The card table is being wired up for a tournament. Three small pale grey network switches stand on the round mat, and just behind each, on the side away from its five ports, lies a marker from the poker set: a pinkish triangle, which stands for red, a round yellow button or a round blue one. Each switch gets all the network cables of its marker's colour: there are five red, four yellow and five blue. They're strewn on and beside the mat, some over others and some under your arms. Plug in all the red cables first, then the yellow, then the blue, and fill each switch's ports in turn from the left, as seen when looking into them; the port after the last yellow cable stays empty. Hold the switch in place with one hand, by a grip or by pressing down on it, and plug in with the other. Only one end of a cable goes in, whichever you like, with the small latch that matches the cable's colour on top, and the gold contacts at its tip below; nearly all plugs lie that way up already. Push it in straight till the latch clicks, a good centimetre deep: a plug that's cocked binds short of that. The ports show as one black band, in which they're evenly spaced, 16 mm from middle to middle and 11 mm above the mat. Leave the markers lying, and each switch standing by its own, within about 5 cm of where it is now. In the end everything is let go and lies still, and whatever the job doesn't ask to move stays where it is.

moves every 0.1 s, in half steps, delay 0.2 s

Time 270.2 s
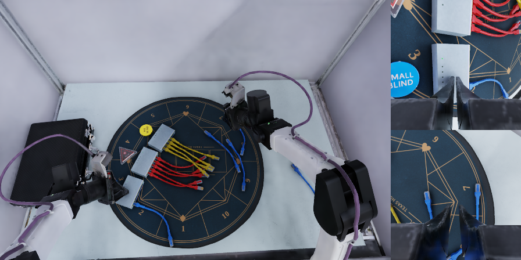C561 R533687368449556566579499562012 L447702299557566549582449473000

R522540513 L493532463478496510500
R510544506 L493532463478496510500
R506538507 L493532463478496510500
R508530508 L493532463478496510500
R510526508 L493532463478496510500
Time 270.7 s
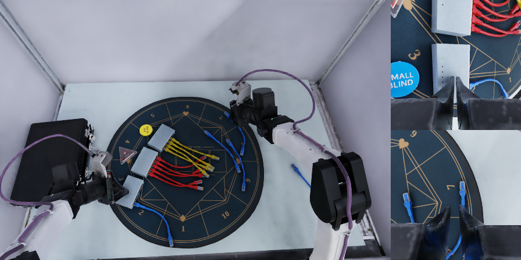C561 R538694371452558565581501559012 L447702299557566549582449473000

R512526505 L493532463478496510500
R513528503 L493532463478496510500
R513532501498498500500 L493532463478496510500
R514534499 L493532463478496510500
R514532497 L493532463478496510500
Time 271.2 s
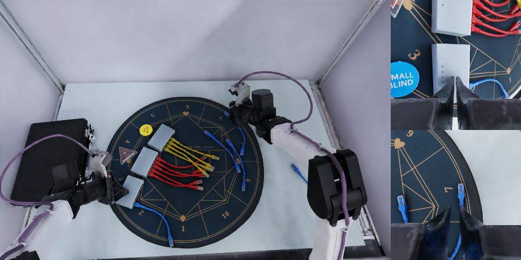C561 R538696373451557566580500559012 L447702299557566549582449473000

R514526497 L493532463478496510500
R513520495 L493532463478496510500
R513518495 L493532463478496510500
R513518495 L493532463478496510500
R513518495 L493532463478496510500
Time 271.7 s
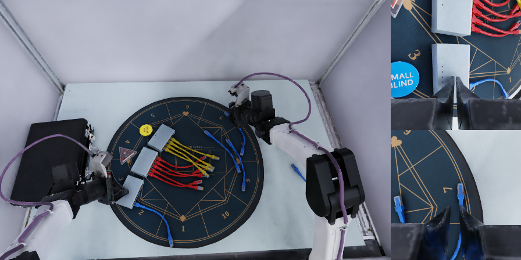C561 R538698373451557566581500559012 L447702299557566549582449473000

R513518493 L493532463478496510500
R506518492 L493532463478496510500
R501512494 L493532463478496510500
R495504497 L493532463478496510500
R496498499 L493532463478496510500
